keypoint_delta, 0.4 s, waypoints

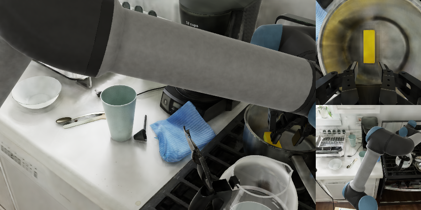R 279 564 621, -14 97 19, 99 14 0, 39. Camera 684, 0 61 79, 100 0 0

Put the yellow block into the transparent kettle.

R497548505500501496500501496
